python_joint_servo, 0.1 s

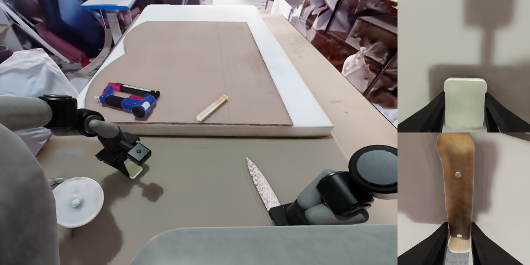R joints -86 70 -118 -136 -64 -24 -46, 208 -136 18, 5 2 -100, -22 98 0, 24. L joints -67 68 -85 -98 -4 -17 -57, 388 249 13, -13 -21 -97, -84 54 0, 39. Torso joints 679. Base. Camera 64 61 492, 70 -1 -72, -2 -100 0
right.servo_j([-1.495, 1.214, -2.052, -2.380, -1.113, -0.415, -0.811])
right.gripper.move(0.024)
left.servo_j([-1.172, 1.193, -1.486, -1.704, -0.071, -0.295, -0.999])
left.gripper.move(0.039)
torso.move(0.679)
base.move(0.000, 0.000, 0.000)

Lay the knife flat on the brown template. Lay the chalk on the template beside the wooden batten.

right.servo_j([-1.533, 1.245, -2.048, -2.396, -1.077, -0.453, -0.811])
right.gripper.move(0.000)
left.servo_j([-1.194, 1.212, -1.488, -1.718, -0.055, -0.295, -1.024])
left.gripper.move(0.000)
